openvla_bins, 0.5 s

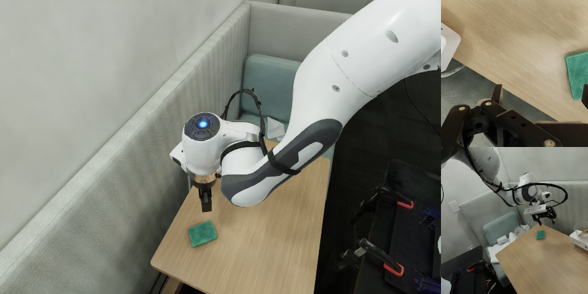R -50 144 762, -4 53 85, 14 84 -52, 87. Camera 796, 5 -66 -75

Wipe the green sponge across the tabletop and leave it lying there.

125 168 124 115 114 111 255
